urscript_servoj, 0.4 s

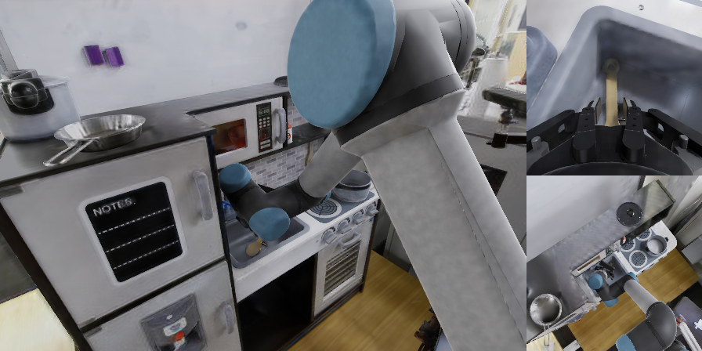R joints -183 -51 108 -159 -111 64, 632 10 -43, 18 -37 -91, -93 -36 -4, 32. Camera 104 381 514, 71 -52 -48, -61 -79 -5
servoj([-3.1981, -0.8969, 1.8782, -2.7680, -1.9347, 1.1090])
rq_move(158)

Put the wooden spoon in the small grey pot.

servoj([-3.1992, -0.8934, 1.8764, -2.7702, -1.9347, 1.1077])
rq_move(254)
